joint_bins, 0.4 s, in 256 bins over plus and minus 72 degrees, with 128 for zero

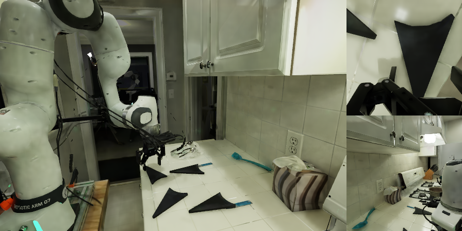R joints 7 11 23 -153 -16 163 -65, 345 231 37, 0 1 -100, -93 -37 0, 78. Camera 282 -526 462, 22 95 -23, 97 -24 -4

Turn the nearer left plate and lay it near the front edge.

128 129 128 128 127 128 128 221
